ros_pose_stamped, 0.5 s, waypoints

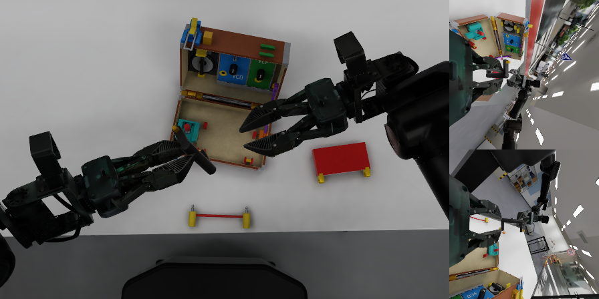R 438 -48 195, -33 91 -25, 89 21 -41, 31. L 403 50 213, 41 -91 -12, -74 -40 53, 18. Camera 303 -1 843, 17 -1 -98, 2 -100 2
right_pose: {position: {x: 0.4376, y: -0.0482, z: 0.1955}, orientation: {x: -0.581, y: -0.534, z: -0.236, w: 0.567}}
right_gripper: {position: 0.0314}
left_pose: {position: {x: 0.4033, y: 0.0503, z: 0.2131}, orientation: {x: 0.717, y: -0.214, z: 0.433, w: 0.502}}
left_gripper: {position: 0.0178}

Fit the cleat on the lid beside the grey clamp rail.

right_pose: {position: {x: 0.4718, y: -0.0788, z: 0.1962}, orientation: {x: -0.610, y: -0.525, z: -0.293, w: 0.516}}
left_pose: {position: {x: 0.4580, y: 0.0458, z: 0.2324}, orientation: {x: 0.716, y: -0.141, z: 0.466, w: 0.501}}
left_gripper: {position: 0.0000}
